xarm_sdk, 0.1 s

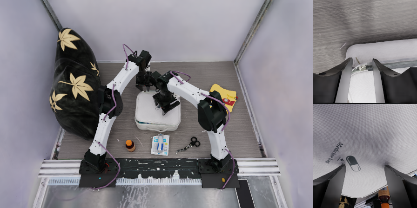R 297 -18 104, 7 -4 -100, -84 -54 -4, 70. L 444 78 88, 18 -12 -98, -11 -99 10, 36. Camera -178 -10 947, 51 2 -86, 0 -100 -2
right.set_servo_cartesian([297.0, -18.2, 104.4, -177.8, -3.9, -57.5])
right.set_gripper_position(662)
left.set_servo_cartesian([444.2, 77.9, 87.9, 174.2, -11.0, -5.1])
left.set_gripper_position(343)

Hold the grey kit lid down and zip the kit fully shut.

right.set_servo_cartesian([302.5, -22.2, 75.2, -179.1, -6.7, -57.8])
right.set_gripper_position(665)
left.set_servo_cartesian([441.3, 76.6, 83.6, 174.6, -10.4, -5.1])
left.set_gripper_position(257)
